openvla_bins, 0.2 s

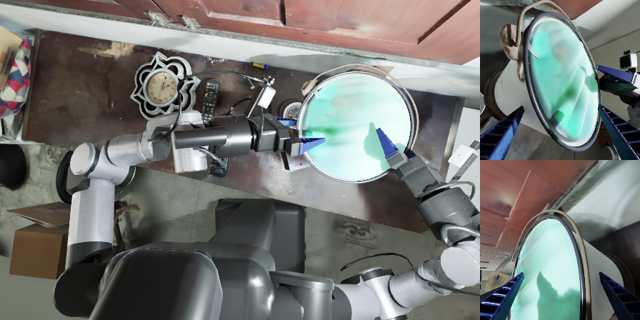R 338 -53 686, -28 -84 46, 72 13 68, 103. L 159 -69 702, 95 -15 27, 31 46 -83, 103. Camera 1038, -17 4 -98

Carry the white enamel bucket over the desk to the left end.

128 128 128 128 128 128 255 127 128 128 128 128 128 255
